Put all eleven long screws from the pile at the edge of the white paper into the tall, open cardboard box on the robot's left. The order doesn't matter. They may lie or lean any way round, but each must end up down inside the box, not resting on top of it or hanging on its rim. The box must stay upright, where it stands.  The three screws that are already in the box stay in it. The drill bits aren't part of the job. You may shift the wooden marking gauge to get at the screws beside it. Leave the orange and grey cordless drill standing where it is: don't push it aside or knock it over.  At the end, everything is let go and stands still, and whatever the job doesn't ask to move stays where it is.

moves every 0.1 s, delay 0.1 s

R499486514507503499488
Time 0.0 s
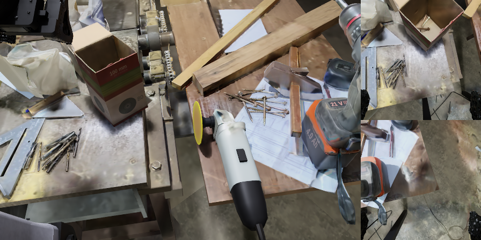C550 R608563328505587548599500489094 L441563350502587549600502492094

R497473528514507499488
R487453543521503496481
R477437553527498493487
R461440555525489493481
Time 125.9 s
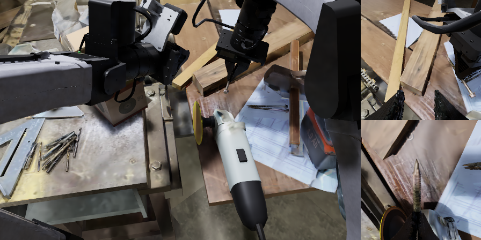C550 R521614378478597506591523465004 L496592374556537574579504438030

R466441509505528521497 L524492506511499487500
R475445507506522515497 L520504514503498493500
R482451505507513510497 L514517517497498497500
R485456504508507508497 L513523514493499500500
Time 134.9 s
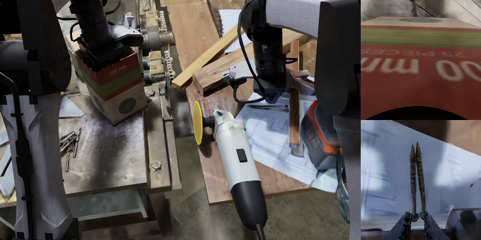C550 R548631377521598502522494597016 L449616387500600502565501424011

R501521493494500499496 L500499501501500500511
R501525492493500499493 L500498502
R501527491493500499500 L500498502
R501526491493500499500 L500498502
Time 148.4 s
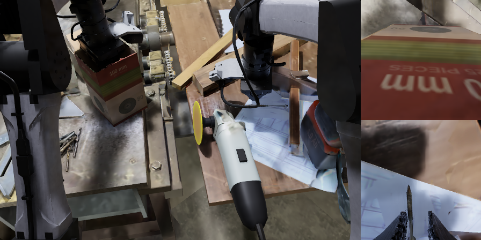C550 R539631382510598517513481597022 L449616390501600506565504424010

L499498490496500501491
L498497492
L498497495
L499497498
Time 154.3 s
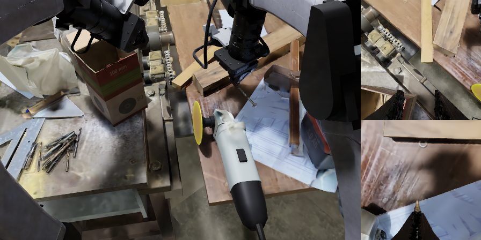C550 R525620382491599510586502552004 L474589383539570560579507440030

R486456511500545522497 L544476511528500480500
R487457509498545523497 L542476507528499480500
R487457508496545523497 L538474501527499480500
R487453509496545524497 L535471496526499479500
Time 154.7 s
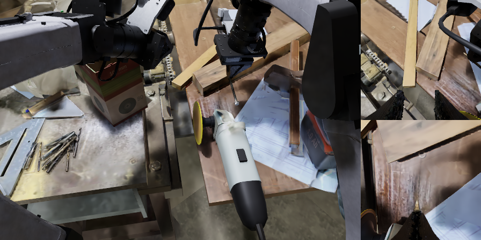C550 R522617383481597512598518512004 L487592380549553569579506439030

R488449510496544524497 L531469490525499478500
R489449509495544523497 L528468486525500478500
R487445509494540525497 L526477492519500482500
R484441508494537526497 L525485501513500486500
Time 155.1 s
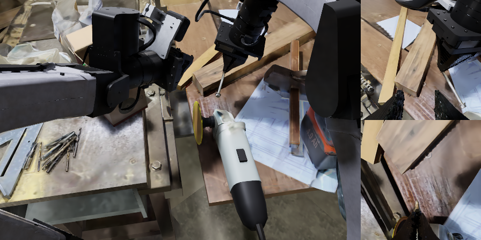C550 R519613385471595514590532471004 L497594372557535574578503438030

R490446508497530521497 L520492511508499491500
R499453507499525514497 L517505517502499495500
R502459504501517509497 L513515515497499499500
R502461504504511507497 L512515513496500500500
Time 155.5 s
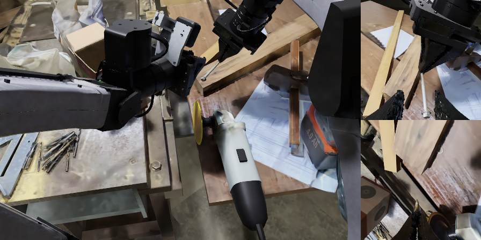C550 R517608387463591517574540446004 L503596372560530575578500437030

R500462503505507506497 L511502512
R500462502506504505497 L509495511
R500462502506503505497 L507493510502500497500
R500462502507503505497 L506493510502500497500
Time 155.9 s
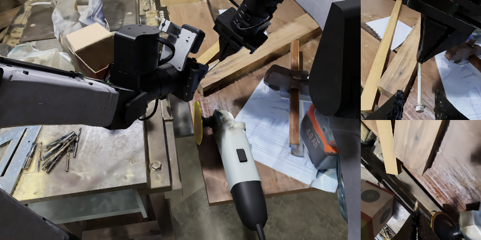C550 R517607387463591518570540441004 L504600373559533573578499437030

R500466501506502505497 L506493510502500497500
R500474498504501504497 L506493510502500497500
R500484499503500502497 L505492508502500497500
R499495499 L504491505503500498500
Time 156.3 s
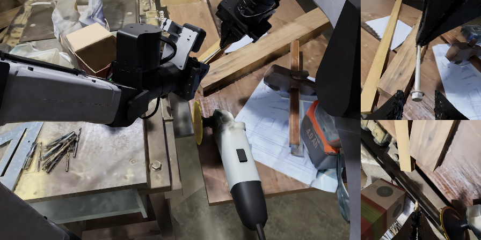C550 R517599388460588524567546442004 L505601374559534573578499437030

R499502499 L503492503503500498500
R500504499 L502494502
R500503500 L501497501
R500503500
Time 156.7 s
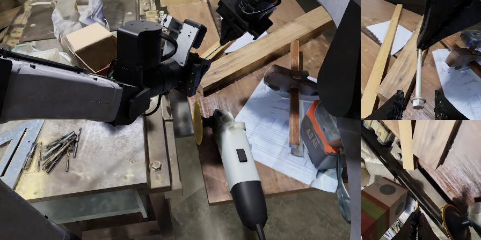C550 R517597388459588524567547442004 L505599375560531574578498437030

R500503500
R500503500
R500503500
R499503500
R500503500
R500503500
R500503500
R500503500
R500503500
R500503500
R500503500
R500503500
R500503500
R500502499 L500501500500500500469
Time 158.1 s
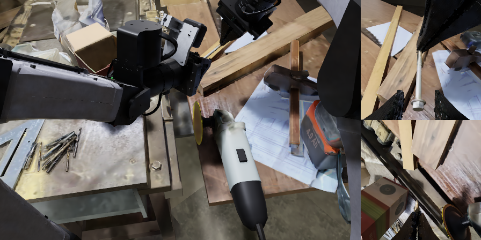C550 R517597388459588524567547442004 L506598375560530574578499437030

R500502499 L500501500500500500469
R500502499499500500514 L500500500500500500488
R500502499499500500514 L500500500500500500491
R500502499500500500510 L500500500500501500491
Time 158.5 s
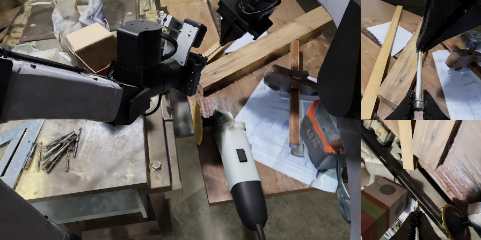C550 R517597388459588524567547442011 L506598375560530574578499437010

L500500500500501500491
R500502499
hold
R511485504504500501500 L495500494
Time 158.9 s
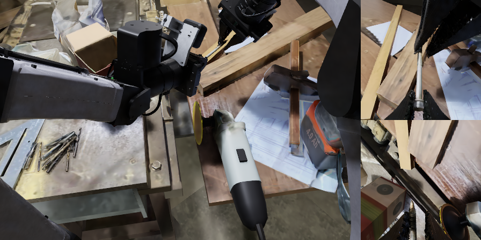C550 R517599387459588523567546441016 L506599375560530574578498437010

R521473506508500502500 L491501487500502502491
R520473506508500502500 L480512475493502507491
R515473505508500502500 L469523463486503512491
R510469507511499503515 L460529466473501521491
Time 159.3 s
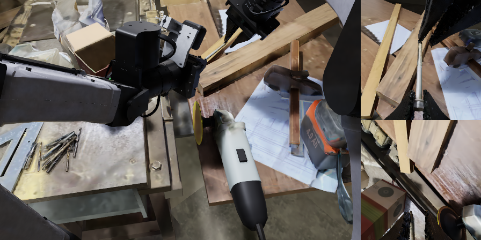C550 R522598388459588525566547441016 L504598373560533573578499437010

R507464509514498504515 L459537472461501528491
R508459512517498504509 L462525475457502530491
R511457516519499504500 L461511471459504529491
R507465515517499503500 L454503459459505528491
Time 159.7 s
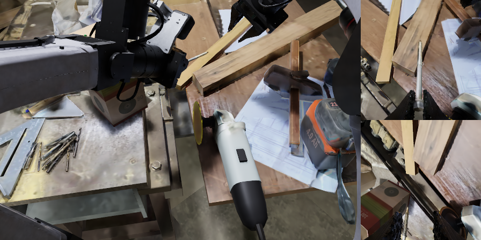C550 R524592389458585530565552444031 L494596373549559564579500439010

R503474513513498503500 L448499450459506528491
R500482510510498502500 L441490449463506526491
R500484509509498502500 L437484449467507524491
R500485509508498502500 L433483460475507521491
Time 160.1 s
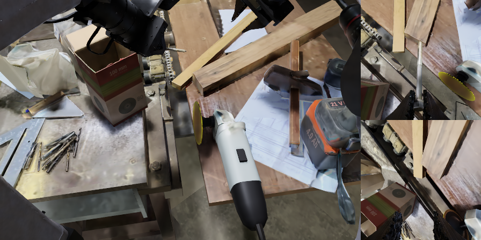C550 R526588390457583535564556447032 L482585370536581546578501437010

R501485508508498502500 L433484470482507518491
R501485507507499501500 L433489481488507517491
R501487505506500501500 L433492489492507516491
R500490503504500501500 L433502489488505515491
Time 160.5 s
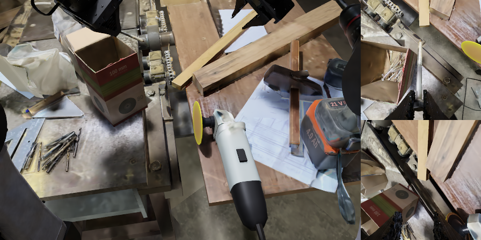C550 R526587392455581538564559451032 L462574371523588541576510436010

R500494501 L433509488484503514491
L452532494477504513491
R500504500 L472552500472507512491
R500504500 L491565504470508511491
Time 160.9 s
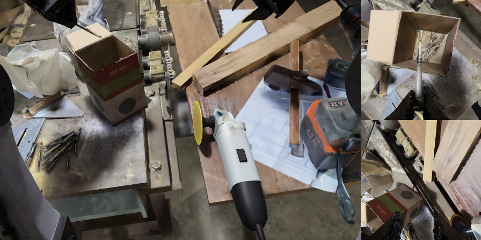C550 R526584393454579541564561453032 L442575377511593536576516436010

R500504500 L501568506472509510491
R500504500 L508559506478508509491
R500504500 L511550508484507509491
R500504500 L512544505487506508491
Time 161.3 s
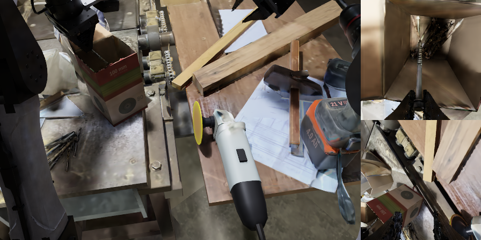C550 R526584393454579541564561453032 L443596386505599516570508429010

R500504500 L512543504489506507491
R500504500 L509539507495504504491
R500504500 L506536511500502502491
R500504500 L503532494495501501491
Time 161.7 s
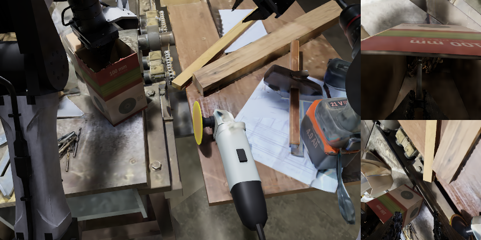C550 R526584393454579541564561453032 L448607391501599512565508424010

R500504500 L501530476487500501491
R500504500 L501522472486500501491
R500504500 L500516474487500501491
R500503500 L500514477489500501491
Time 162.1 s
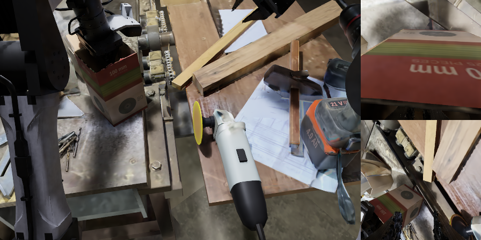C550 R526584393454579541564561453032 L449612392501599512565508424010

R500503500 L500513478489500501491
R500503500 L500513478489500501491
R500503500 L500512478489500501491
R500503500 L500511480490500501491
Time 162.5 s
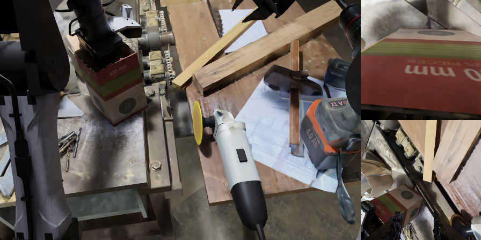C550 R526584393454579541564561453032 L449613391501599511564507424010

R500503500 L499508482491500500491
R500503500 L499506486493500500491
R500503500 L499503491496500500491
R500503500 L499501495
